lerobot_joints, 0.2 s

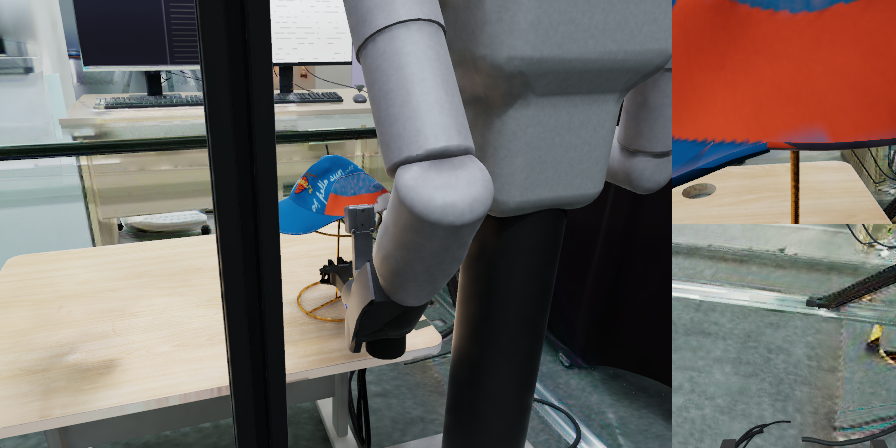R joints 6 8 -2 -85 2 36 8, 570 -219 161, 80 11 -59, 14 -99 0, 70. L joints 35 -2 6 -69 8 -50 7, 274 167 81, 99 -4 -10, -4 -100 0, 11. Camera -570 431 513, 89 -28 -37, -30 -96 1
{"right_j1.pos": 6.5, "right_j2.pos": 7.9, "right_j3.pos": -1.6, "right_j4.pos": -84.9, "right_j5.pos": 2.0, "right_j6.pos": 35.8, "right_j7.pos": 8.4, "right_grip.pos": 100, "left_j1.pos": 35.0, "left_j2.pos": -1.8, "left_j3.pos": 6.3, "left_j4.pos": -69.3, "left_j5.pos": 8.2, "left_j6.pos": -49.9, "left_j7.pos": 7.4, "left_grip.pos": 16}

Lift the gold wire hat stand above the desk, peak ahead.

{"right_j1.pos": 6.5, "right_j2.pos": 7.9, "right_j3.pos": -1.6, "right_j4.pos": -84.9, "right_j5.pos": 2.0, "right_j6.pos": 35.8, "right_j7.pos": 8.4, "right_grip.pos": 100, "left_j1.pos": 34.8, "left_j2.pos": -0.9, "left_j3.pos": 7.3, "left_j4.pos": -69.5, "left_j5.pos": 7.2, "left_j6.pos": -49.5, "left_j7.pos": 7.4, "left_grip.pos": 0}
